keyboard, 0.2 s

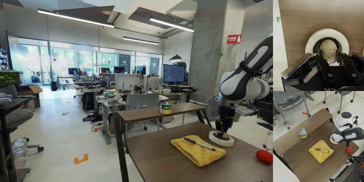R 490 328 577, 0 100 0, -89 0 -46, 33. Camera 368, 1 17 99, 100 -3 0

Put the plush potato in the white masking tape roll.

> f1 x33
